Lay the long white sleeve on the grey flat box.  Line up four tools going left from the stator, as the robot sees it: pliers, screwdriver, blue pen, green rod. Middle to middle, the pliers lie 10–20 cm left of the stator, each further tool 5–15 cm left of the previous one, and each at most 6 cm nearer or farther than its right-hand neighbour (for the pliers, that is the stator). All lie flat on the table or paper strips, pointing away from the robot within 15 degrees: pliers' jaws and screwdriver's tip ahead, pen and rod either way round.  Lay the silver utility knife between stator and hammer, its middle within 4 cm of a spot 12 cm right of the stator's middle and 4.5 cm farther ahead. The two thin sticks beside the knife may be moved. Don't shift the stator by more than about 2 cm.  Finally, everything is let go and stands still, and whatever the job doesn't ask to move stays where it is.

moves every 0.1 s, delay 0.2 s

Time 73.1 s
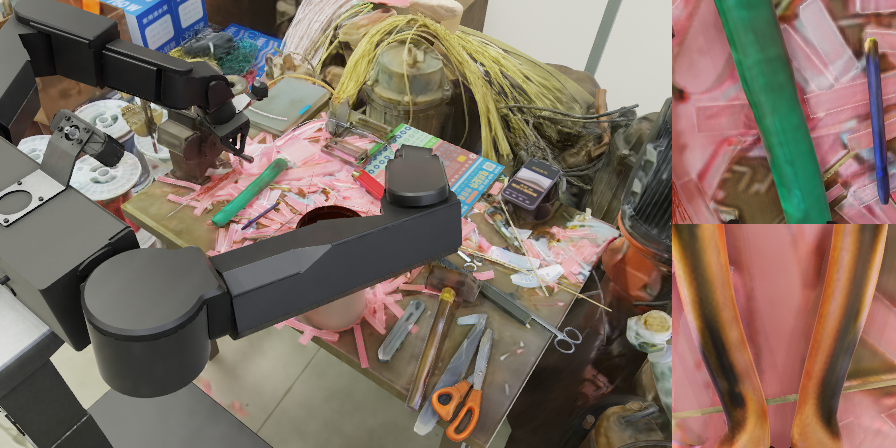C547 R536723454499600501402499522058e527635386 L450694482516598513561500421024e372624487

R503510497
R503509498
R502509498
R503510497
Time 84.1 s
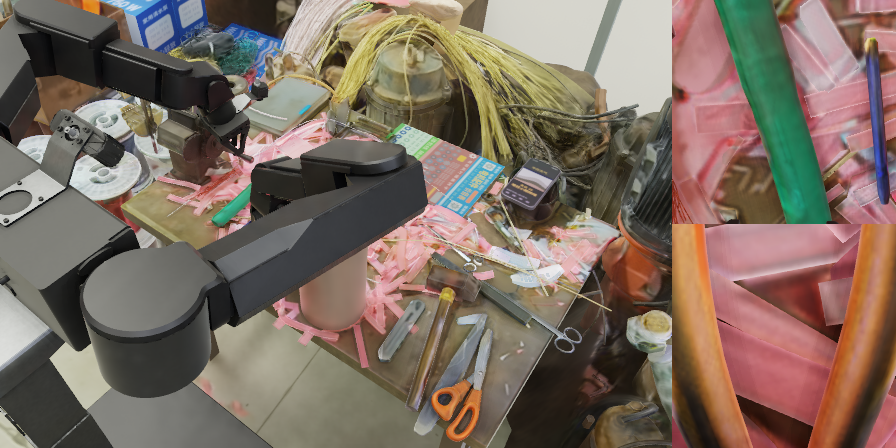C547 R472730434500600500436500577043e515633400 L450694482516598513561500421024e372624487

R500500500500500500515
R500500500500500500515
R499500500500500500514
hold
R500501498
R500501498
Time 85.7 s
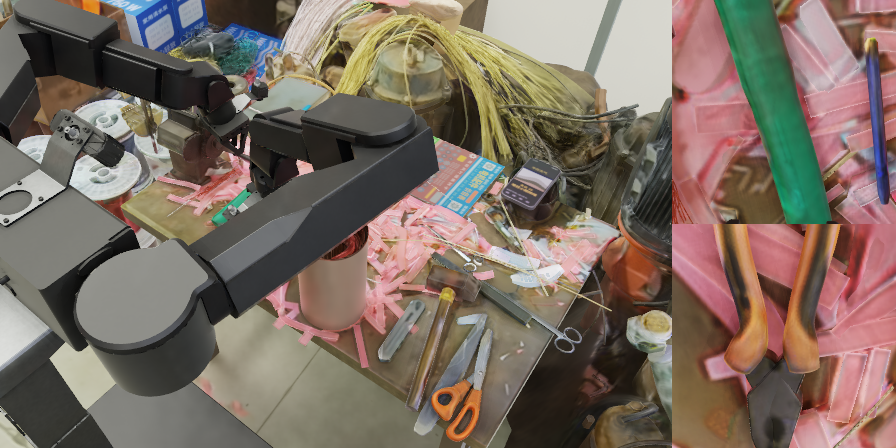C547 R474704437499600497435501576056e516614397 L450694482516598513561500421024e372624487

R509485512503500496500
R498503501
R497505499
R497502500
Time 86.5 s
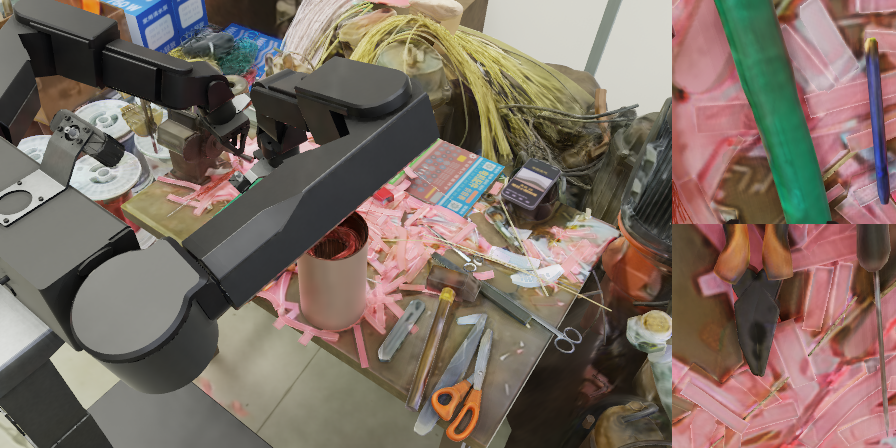C547 R477692443499600500436499577056e514603395 L450694482516598513561500421024e372624487

hold
hold
hold
hold
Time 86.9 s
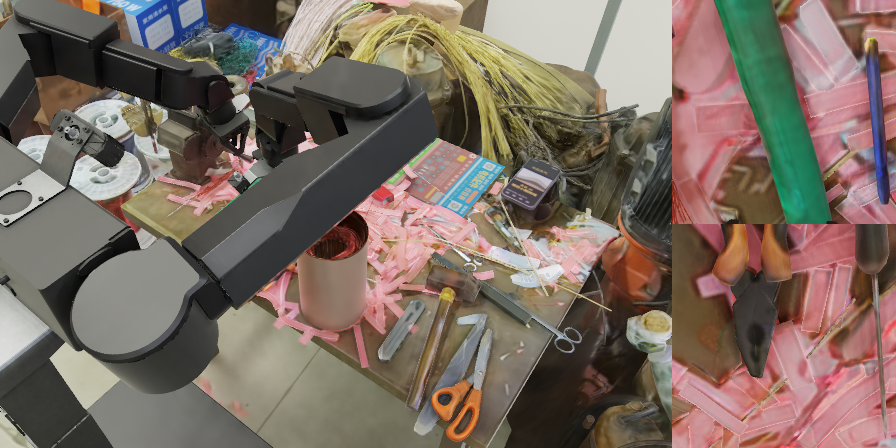C547 R477692443499600500436499577056e514603396 L450694482516598513561500421024e372624487

hold
hold
hold
hold
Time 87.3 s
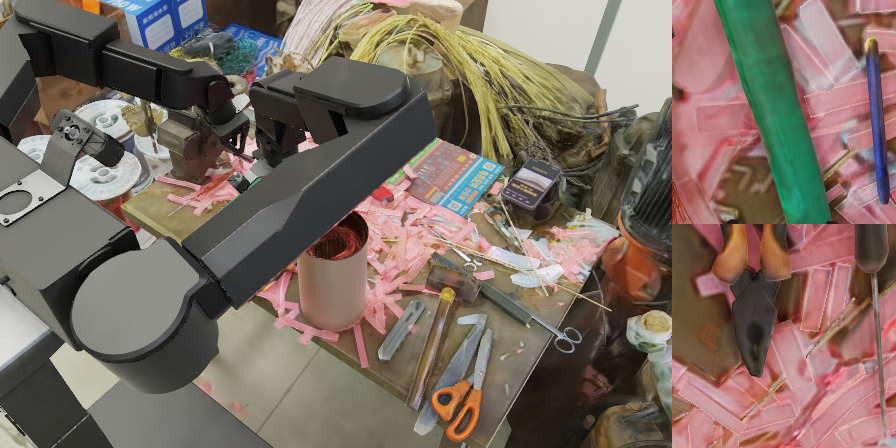C547 R477692443499600500436499577056e513603396 L450694482516598513561500421024e372624487

hold
hold
hold
hold
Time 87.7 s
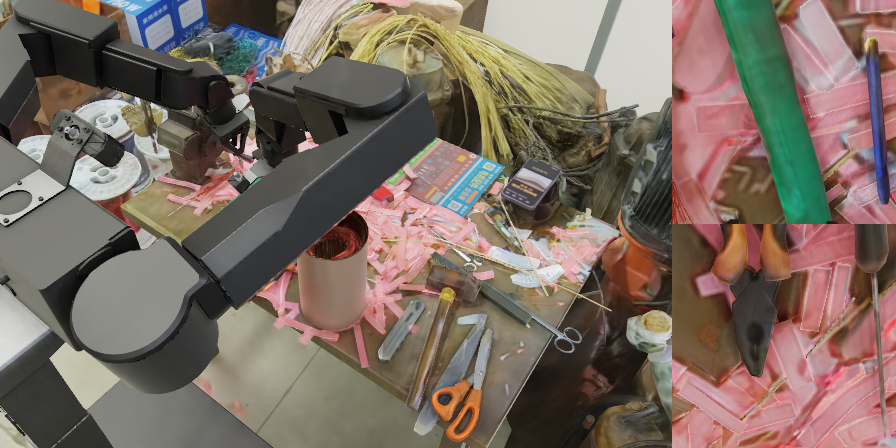C547 R477692443499600500436499577056e513603396 L450694482516598513561500421024e372624487

done
